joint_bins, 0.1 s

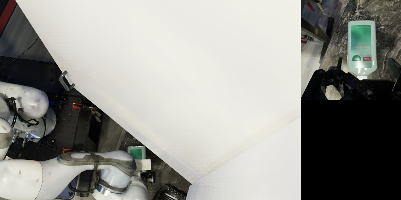R joints 86 -34 -114 -128 -15 127 62, 447 -164 79, -7 42 -91, 99 17 0, 87. Camera 519 -290 1517, -4 28 -96, 99 13 0

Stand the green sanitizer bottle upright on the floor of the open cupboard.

132 126 124 126 126 133 130 255
